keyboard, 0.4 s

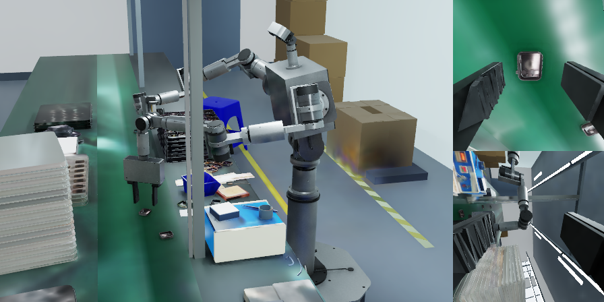R -289 630 2208, 33 -23 -91, -8 -97 22, 72. L -300 876 1902, -1 100 0, 96 1 -28, 64. Base. Head 0 55. Camera 931, 0 34 94, 100 0 0

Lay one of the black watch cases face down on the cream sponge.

L> a3 f7 s1 x12
